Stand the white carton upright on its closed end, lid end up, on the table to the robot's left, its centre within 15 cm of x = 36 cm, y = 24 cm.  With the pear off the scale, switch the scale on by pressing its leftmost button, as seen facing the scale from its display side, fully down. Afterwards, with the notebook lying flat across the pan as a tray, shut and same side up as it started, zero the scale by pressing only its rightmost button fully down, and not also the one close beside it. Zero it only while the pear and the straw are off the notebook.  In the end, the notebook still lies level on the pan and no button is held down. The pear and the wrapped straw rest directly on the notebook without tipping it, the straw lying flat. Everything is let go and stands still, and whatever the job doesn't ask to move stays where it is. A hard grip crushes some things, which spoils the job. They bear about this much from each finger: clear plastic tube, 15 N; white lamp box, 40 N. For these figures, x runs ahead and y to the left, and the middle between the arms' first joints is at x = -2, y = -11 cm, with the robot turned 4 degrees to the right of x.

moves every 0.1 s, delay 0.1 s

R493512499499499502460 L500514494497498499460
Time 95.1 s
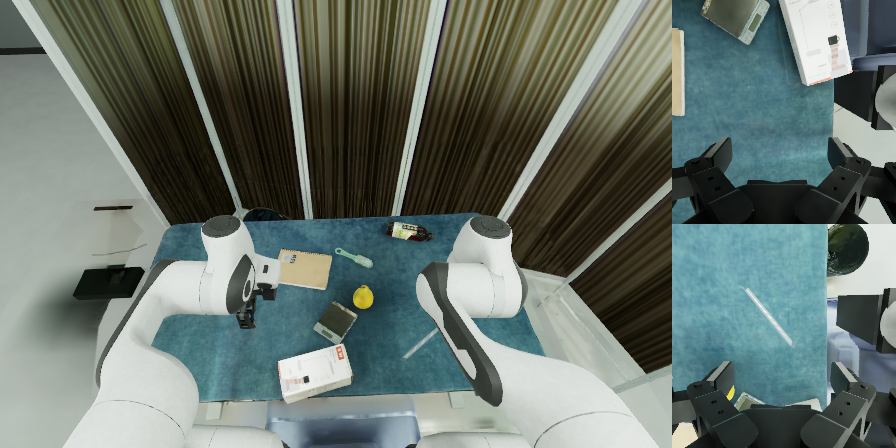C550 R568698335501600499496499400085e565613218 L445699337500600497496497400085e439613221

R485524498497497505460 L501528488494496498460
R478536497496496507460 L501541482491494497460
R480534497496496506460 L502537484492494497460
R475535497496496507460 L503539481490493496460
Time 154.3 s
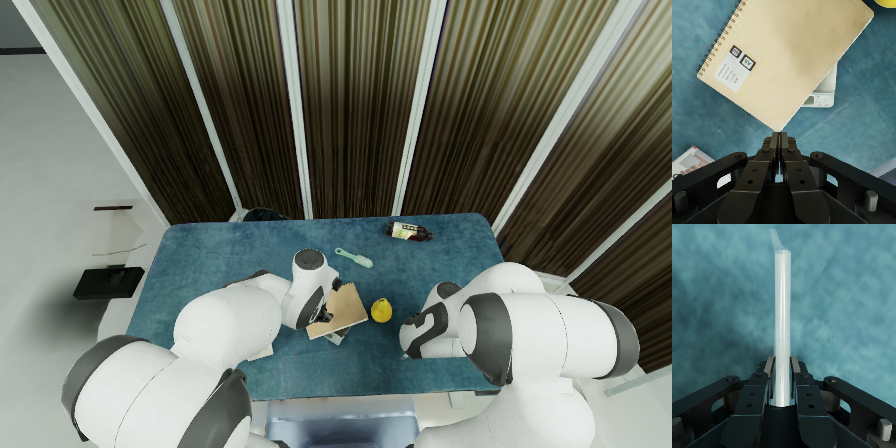C550 R570770343500600501560500420014e569611286 L479740350498600501583502444002e446605263

R500465497 L458468503499502498499
R501472496 L458467503499502498499
R502482494 L459466503499502498499
R501493492 L462467503499502498499
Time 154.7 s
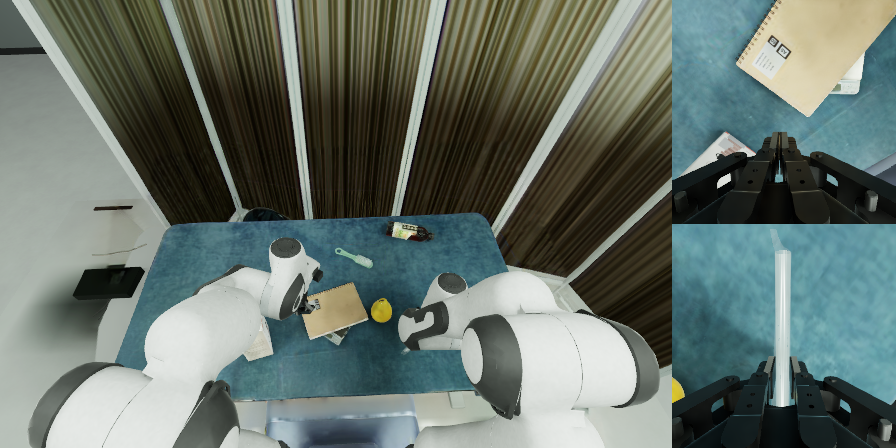C550 R569761344501600501559500419014e567608277 L466733353498600501583502445002e443605257

R501501492 L472471502499502498499
R501503493 L479471501499503499499
R501503495 L485472500499503499499
R501502496 L487472499499503499499
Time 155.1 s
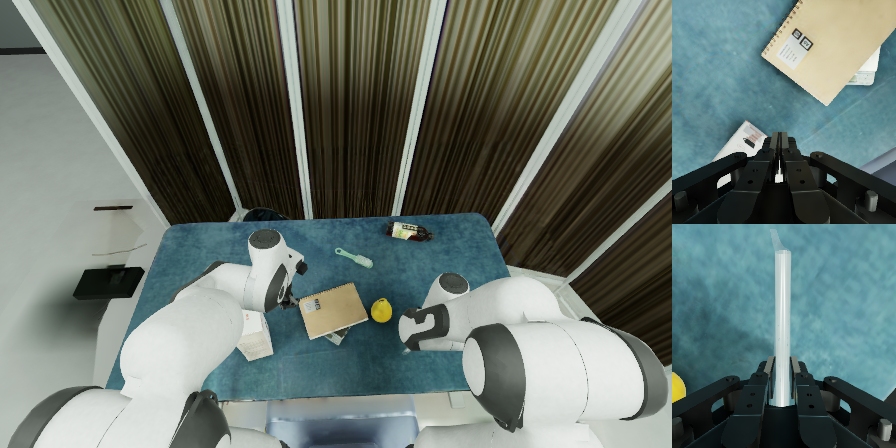C550 R570760343500600501559500419014e566607274 L457727355499600501584501445002e441605253

R500502498 L488473499499503499499
L488475498499503499499
L489478497499503500499
L490480496499503500499
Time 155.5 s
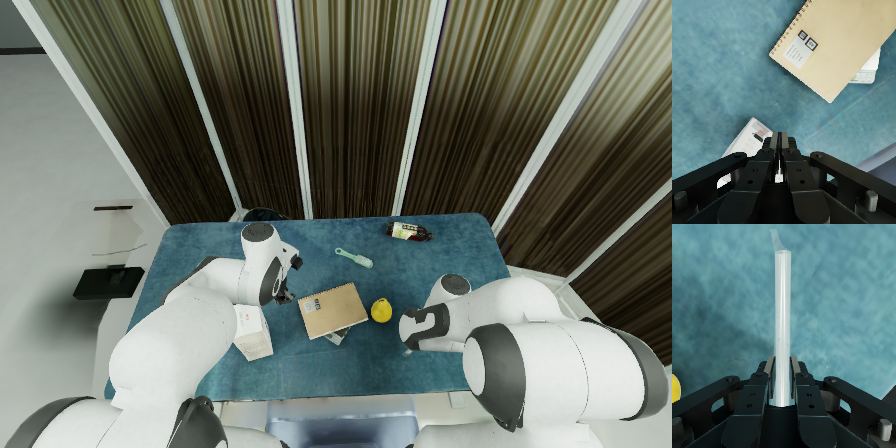C550 R570760342500600500559500420014e566607274 L454723356500600501584501445002e440605251

L491480496499503500499
L491480496499503500499
L490480496499503500499
L492483496499504500499
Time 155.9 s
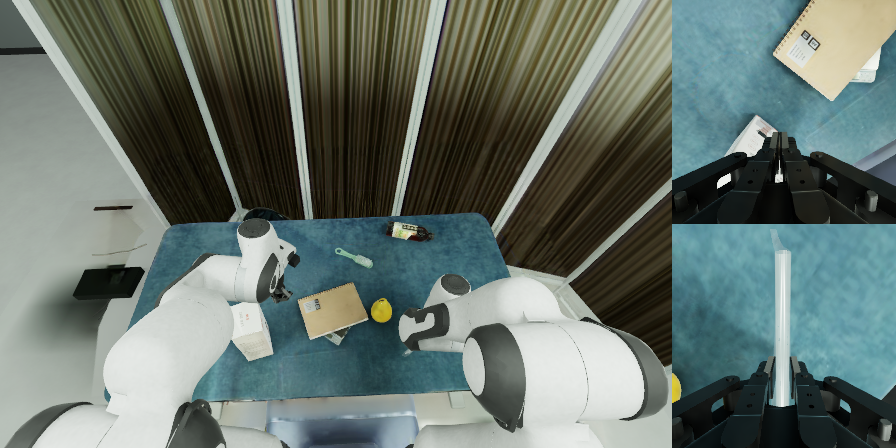C550 R570760342500600500560500420014e566607274 L453720356500600500584500446002e440605250

L493485495499504500499
L495487495499504500499
L495488494499503500499
L496488494499503500499
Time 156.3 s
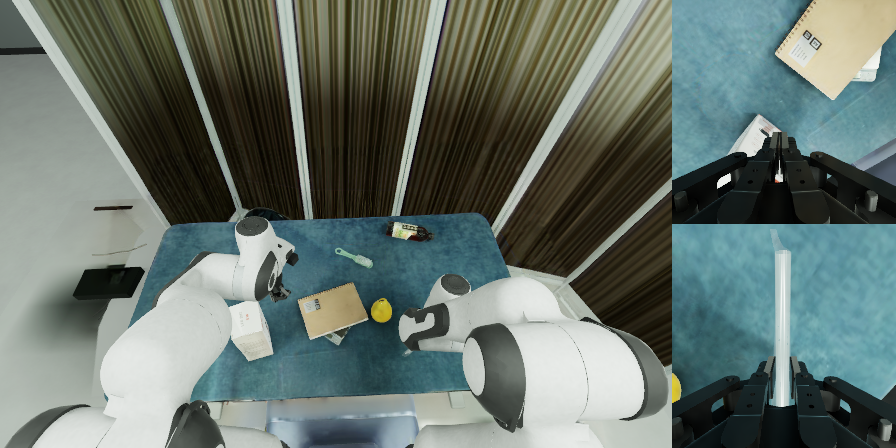C550 R570760342500600500560500420014e566607274 L452719357500600500584500445002e440605249

L496488494499503500499
L496489495
L498492497
L501496498
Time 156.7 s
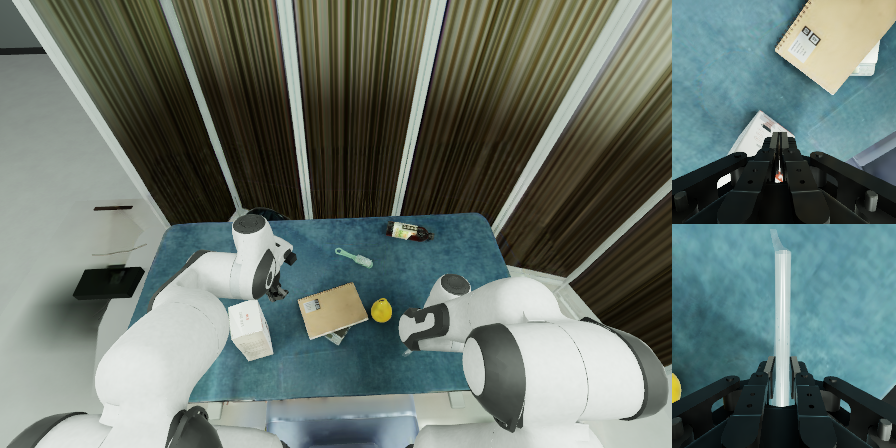C550 R570760342500600500560500420014e566607274 L451717356499600499583500444002e440605248

L503500499
L503502499
L503503499
L502503499
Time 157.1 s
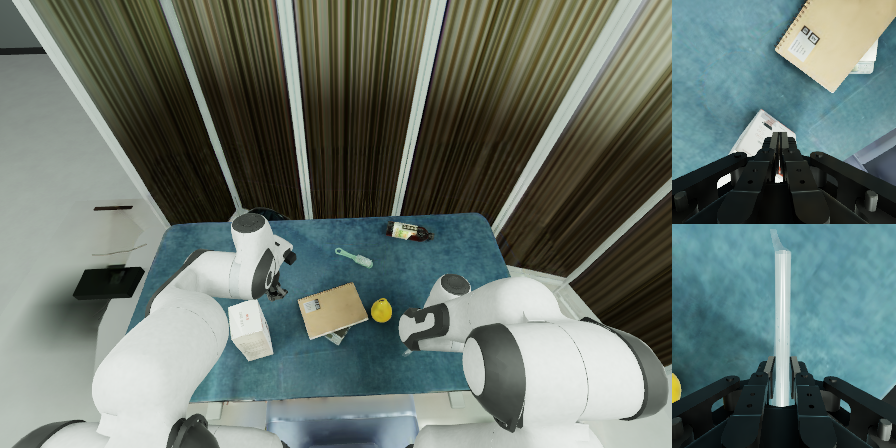C550 R570760342500600500560500420014e566607274 L451716355499600500582501443002e440605246

L501503500
L501503500
L501503500
L502503500
L502503500
L501502501
L501502501
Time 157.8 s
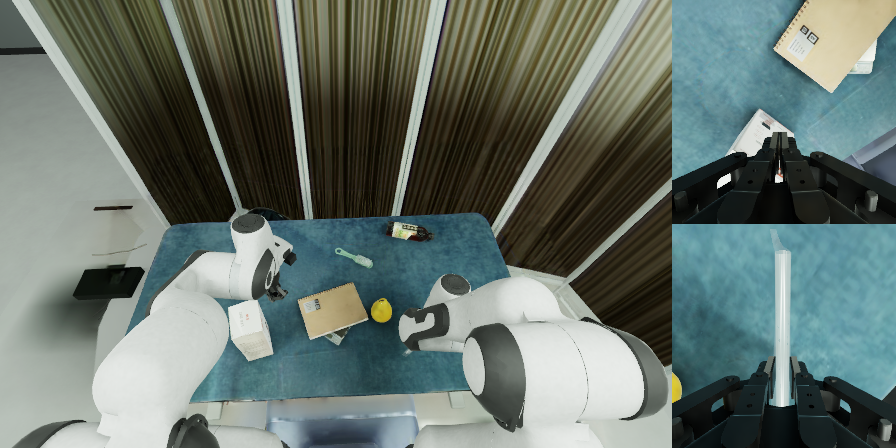C550 R570760342500600500560500420014e566607274 L451716355500600499582500443002e440605246

L501501502
L501501502
L501501502
L501501502
L501501502
L501501502
L500501502
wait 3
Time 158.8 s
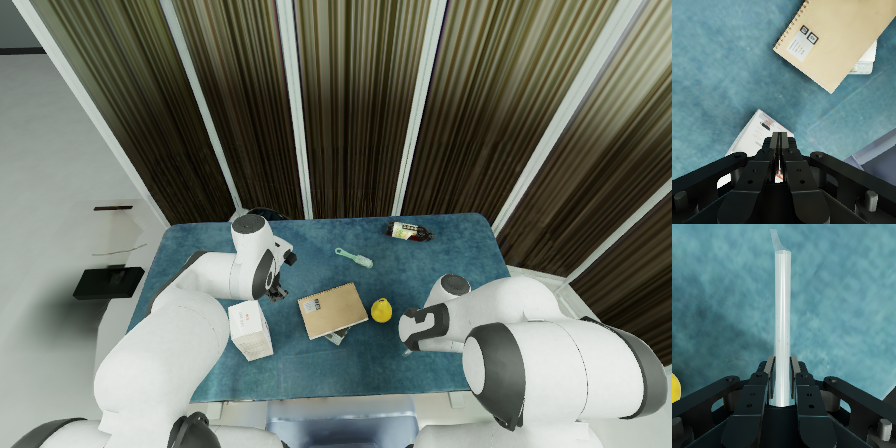C550 R570761342500600500560500420014e566607274 L451717355500600499582500443002e441605246

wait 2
R499480511500502499500
R498461521
R487448531500505500500
R477439537500506499500
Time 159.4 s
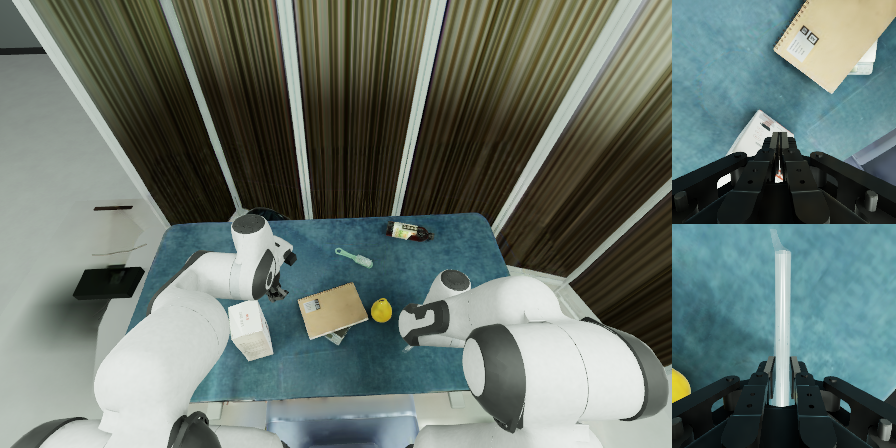C550 R569757346499600500559501419014e566607273 L451717355500600499582500443002e441605247

R468445533500507499500
R463455527500506499500
R464466521499506499500
R464475518498506499500
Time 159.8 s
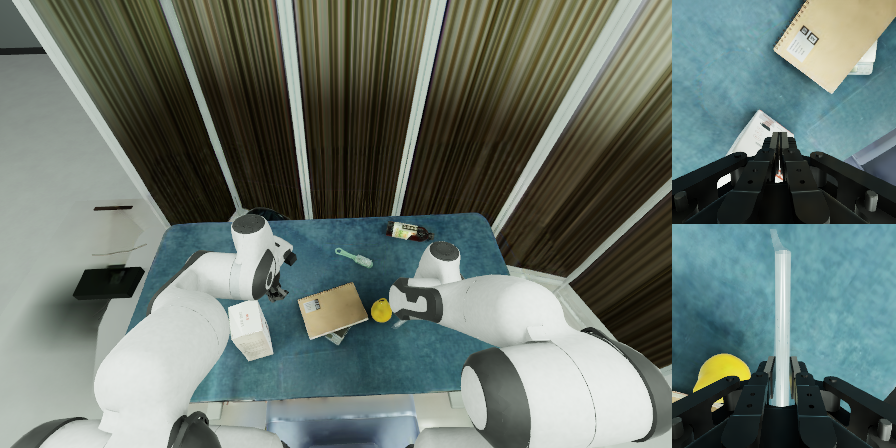C550 R560743358499600502555502417014e563606267 L451717355500600499582500443002e441605247

R464480519498506499500
R464482520498506499500
R462487521498506499500
R461491521497506499500
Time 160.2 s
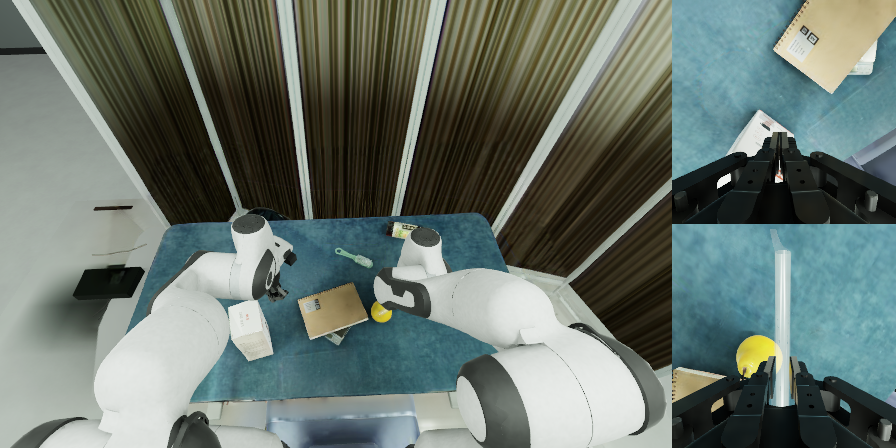C550 R548737364499600503552503414014e561606267 L451717355500600499582500443002e441605247

R461494522497506499500
R461497522497506498500
R461498522497506498500
R462499521498506497500
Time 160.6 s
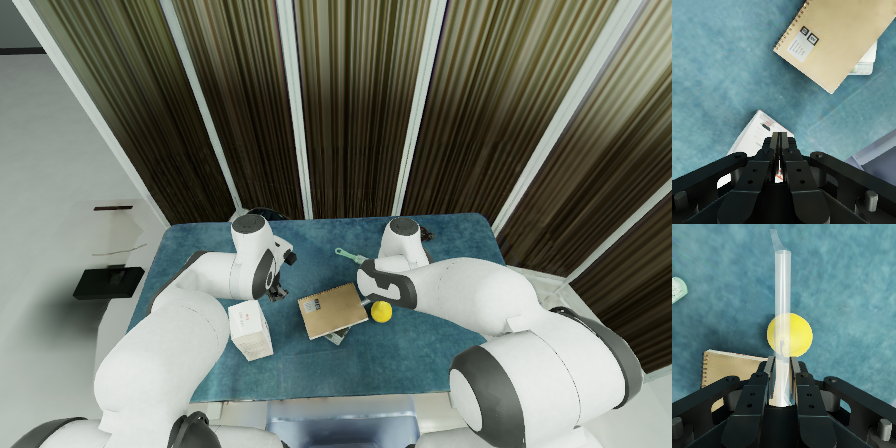C550 R535735369497600502547503412014e560607273 L451716355500600500582500443002e441605247

R462500521498506497500
R462502520498506497500
R462503519498505497500
R462505518498505496500
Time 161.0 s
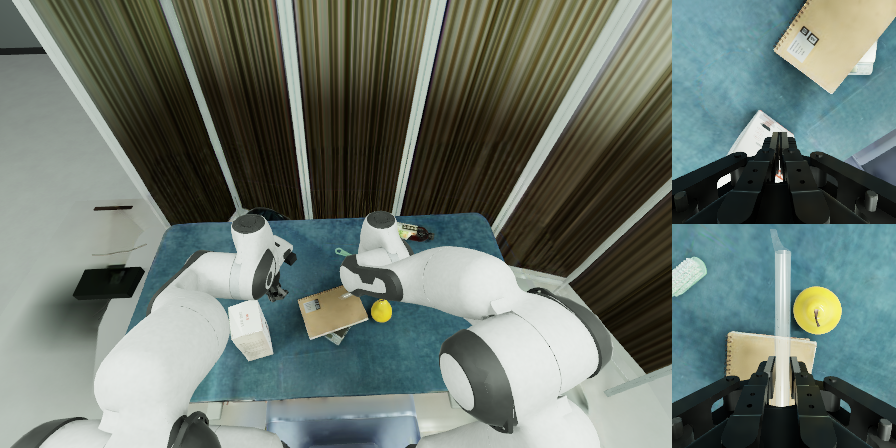C550 R521735375497600502543503410014e558610280 L451716355500600500582500443002e441605247

R461507517498505496500
R461508517498506496500
R462512515499506497500
R462516513499506497500
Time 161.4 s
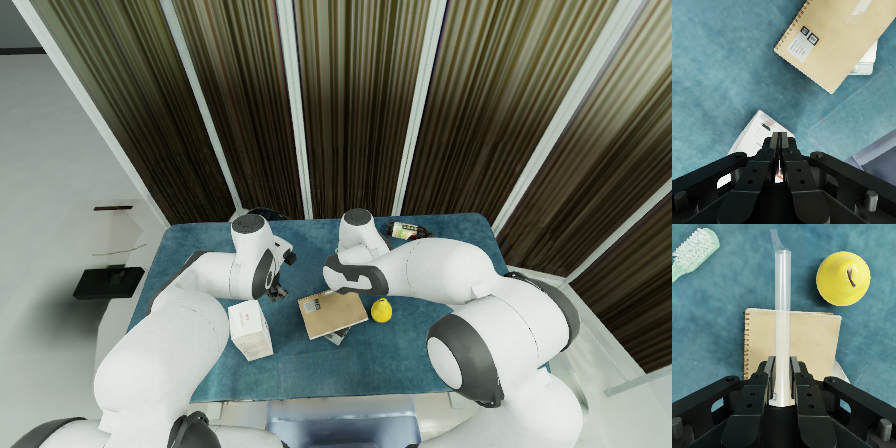C550 R507738378497600501539502408014e555613288 L451716355500600500582500443002e441605247

R464518511499506497500
R468524505499505497500
R472528500500505497500
R477530497501505497500
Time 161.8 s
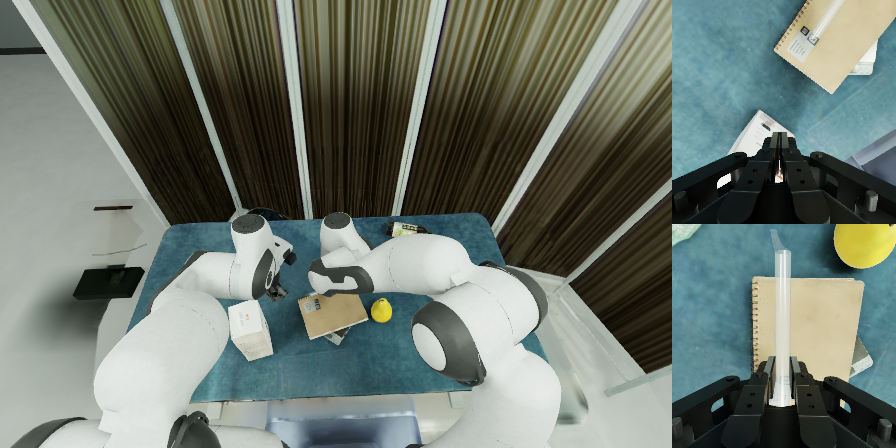C550 R495745378497600499535500406014e551618296 L451716355500600500582500443002e441605247

R487531500502504497500
R496530503502503497500
R502526507502502497500
R505524509502502497500
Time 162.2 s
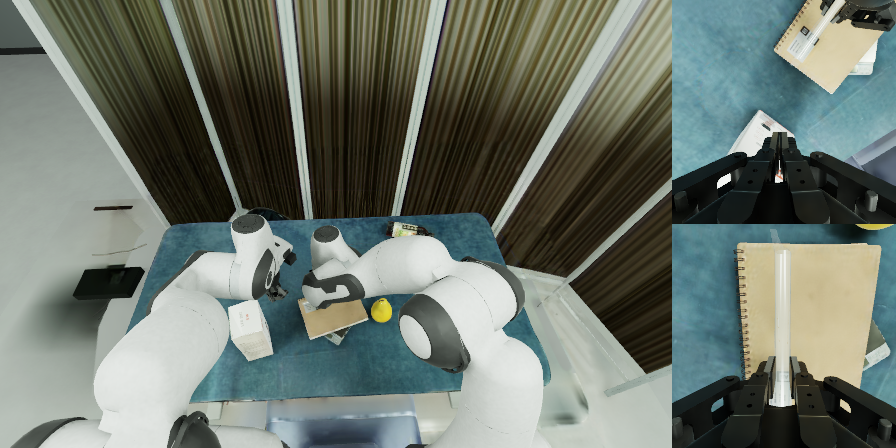C550 R489756376498600498532499405014e548623302 L451716355500600500582500443002e441605247

R504518509502501497500
R503514509502501498500
R501508508503501498500
R501503508503501498500
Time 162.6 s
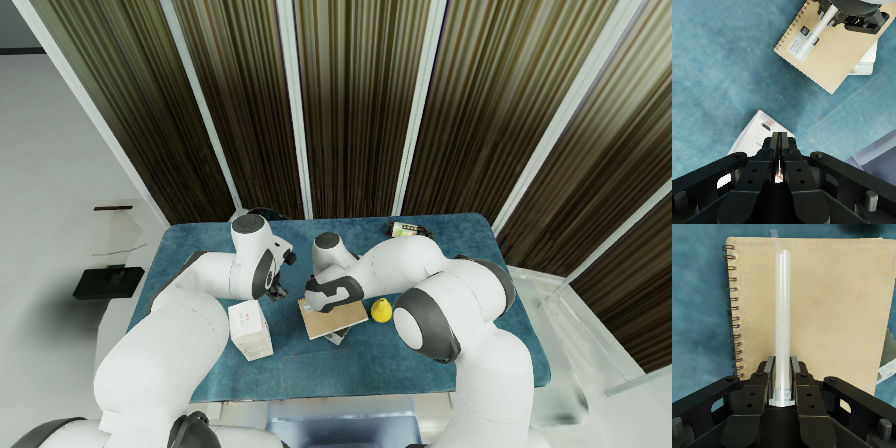C550 R490763376498600498532498405014e547626305 L451716355500600500582500443002e441605247

R502499507503501497500
R502496507503501497500
R502495507502501497523
R502495507502501498523
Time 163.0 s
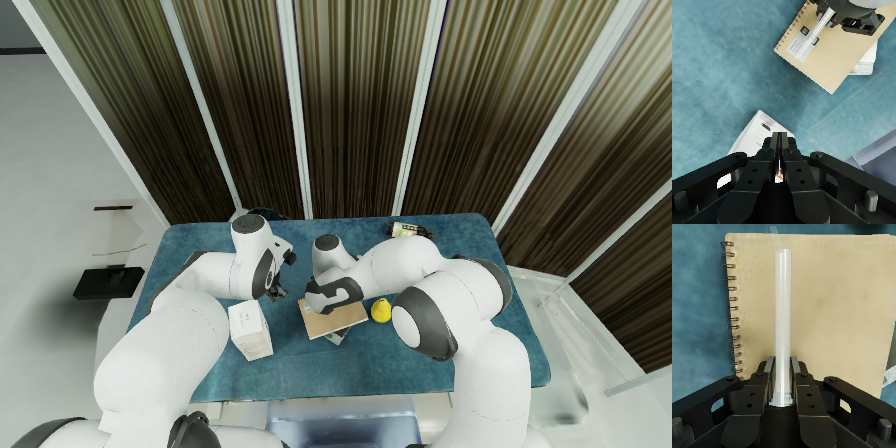C550 R490764376498600498532499405014e546627306 L451716355500600500582500443002e441605247

R503496507502501498521
R503497505502501498509
R503498503
R502498501
